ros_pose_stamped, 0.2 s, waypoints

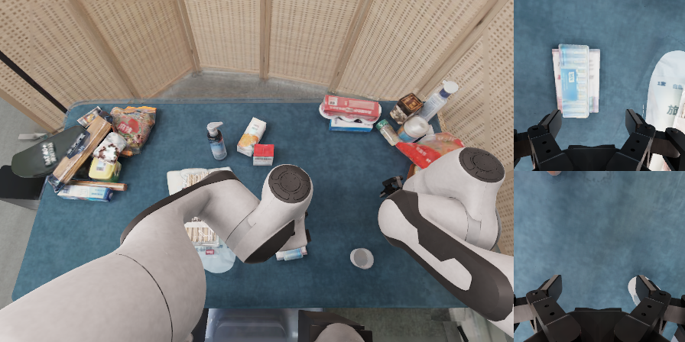R 368 -356 149, 0 1 -100, -95 -31 0, 84. L 310 -50 147, 0 1 -100, -28 96 1, 74. Camera 162 -15 888, 37 4 -93, 8 -100 -1
right_pose: {position: {x: 0.3677, y: -0.3559, z: 0.1486}, orientation: {x: -0.810, y: 0.586, z: 0.001, w: 0.004}}
right_gripper: {position: 0.0844}
left_pose: {position: {x: 0.3102, y: -0.0504, z: 0.1471}, orientation: {x: 0.144, y: -0.990, z: -0.003, w: 0.000}}
left_gripper: {position: 0.0738}

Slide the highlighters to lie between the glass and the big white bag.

right_pose: {position: {x: 0.3677, y: -0.3558, z: 0.1486}, orientation: {x: -0.810, y: 0.586, z: 0.001, w: 0.003}}
left_pose: {position: {x: 0.3105, y: -0.0523, z: 0.1438}, orientation: {x: 0.144, y: -0.990, z: -0.002, w: 0.001}}
left_gripper: {position: 0.0737}
